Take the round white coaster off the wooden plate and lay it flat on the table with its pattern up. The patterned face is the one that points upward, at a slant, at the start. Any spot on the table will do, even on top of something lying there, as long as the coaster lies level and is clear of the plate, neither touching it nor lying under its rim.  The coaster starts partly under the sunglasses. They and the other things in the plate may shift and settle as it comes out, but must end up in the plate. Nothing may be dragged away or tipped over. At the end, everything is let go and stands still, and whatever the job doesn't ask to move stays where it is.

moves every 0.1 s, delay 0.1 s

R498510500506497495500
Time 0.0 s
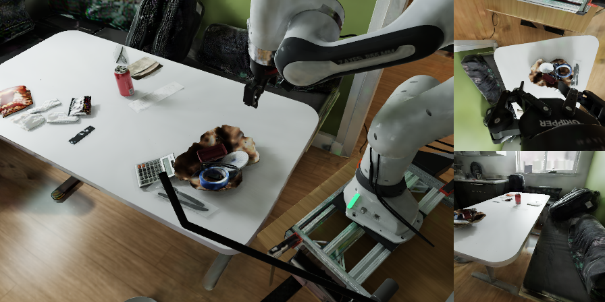C546 R524643432504595530439527426088e628558359

R495520500511494490500
R493529500516491486493
R491534502518490485493
R491536504518488485492
R491536505518486486500
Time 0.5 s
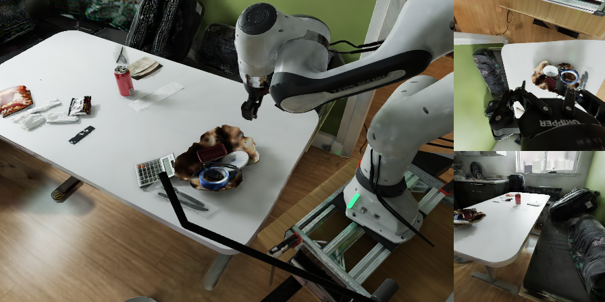C546 R522651430514589544451545425080e621556359

R490536505516484487494
R490535504515482488500
R490535504513480489493
R490534503512479490500
R490534503510478490494
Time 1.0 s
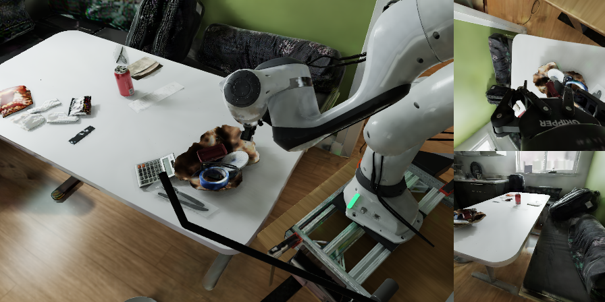C546 R519664430515575564478566428072e609553361

R490534502509478491500
R490534502507477492494
R490534501506476492500
R491534501504475492494
R491533501502475493500
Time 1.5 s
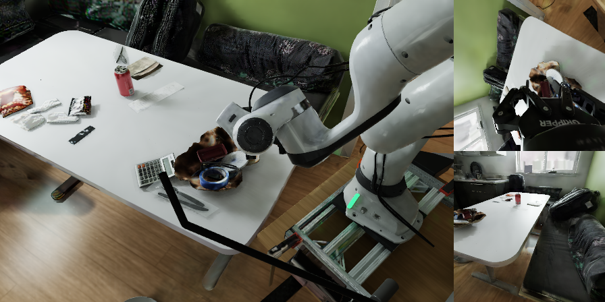C546 R515676430503567574509574433064e600552362

R495524501501483495500e482499505
R496521501500485496500e483499506
R494520499499485496500
R493520498498485497500
R496516500498490498500
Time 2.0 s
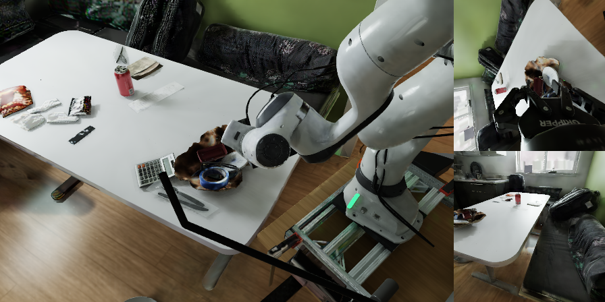C546 R512685430490566574530573439060e593552364

R498513500498491498495
R497511500498492498495
R497511499498491499500
R497511500498492499500
R498511500498492499500e488500505
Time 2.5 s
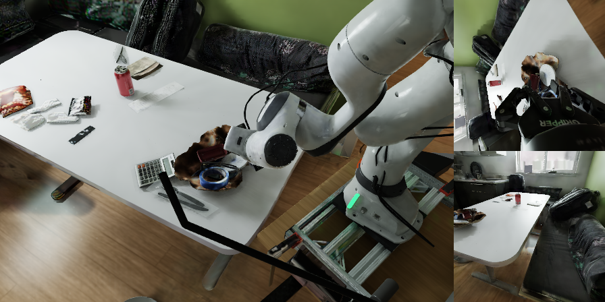C546 R511689429483569571540570441055e589552365

R498511500498492498500e487500507
R498509499498495499500
R498506499499497500500
R496503498
R495500499
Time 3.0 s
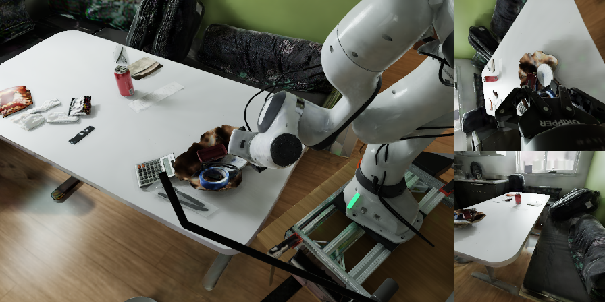C546 R512692429480570569547568444055e586552367

R494499499
R495499500
R496499500
R497499501
hold
